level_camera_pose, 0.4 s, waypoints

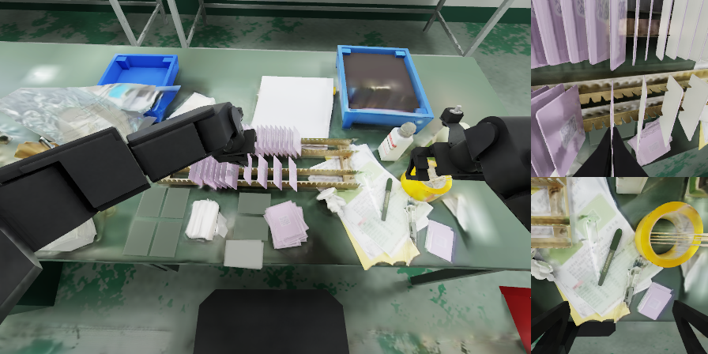R 368 447 261, 0 99 17, 100 0 0, 99. L -52 523 343, 26 97 0, 97 -26 -4, 1. Base. Camera 618, 0 87 50, 100 0 0
R592612315500599517600500500099 L487631336526597500597474496001 B500500500

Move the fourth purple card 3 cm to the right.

L487632335526597500597474497000
